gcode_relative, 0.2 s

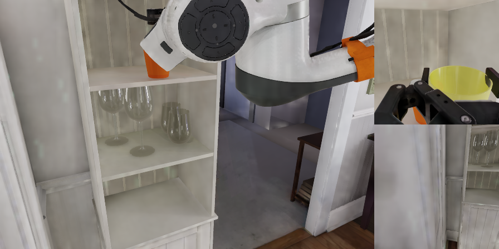R 502 160 652, 83 -55 7, -55 -83 -1, 76. Camera 23 559 631, 70 -62 -35, -66 -75 0

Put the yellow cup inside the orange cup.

G91 G1 X27.8 Y-4.0 Z11.8 A-0.3 B-0.7 C-0.5 S35.7
